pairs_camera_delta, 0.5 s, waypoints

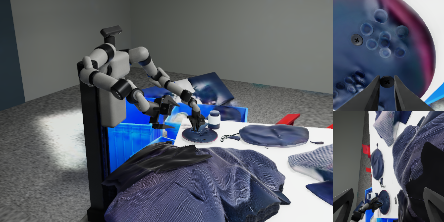R 33 22 1384, 85 27 45, -22 96 -16, 89. L 187 120 2183, 2 94 34, -96 11 -26, 18. Camera 927, 0 -94 -34

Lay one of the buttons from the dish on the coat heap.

R: position x=+0 y=+0 z=+0 | L: position x=-35 y=-81 z=-134 rotation rx=+0.5 ry=+19.8 rz=+4.6 grip=-2
